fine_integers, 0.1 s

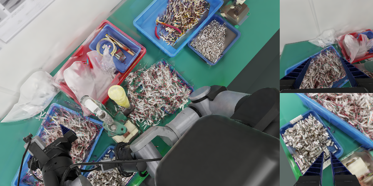R 209 147 34, 27 46 -85, 86 -52 -1, 23. L 431 220 216, 78 -12 -61, -17 -99 -2, 103. Camera 197 8 1007, 13 -14 -98, -74 -67 0
20904,14709,3384,-24175,-13615,-6879,2261,43066,22000,21574,27592,-2501,13652,10340

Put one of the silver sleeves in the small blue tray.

21018,14640,2815,-24177,-13777,-6918,1957,43066,22000,21574,27592,-2500,13652,10340
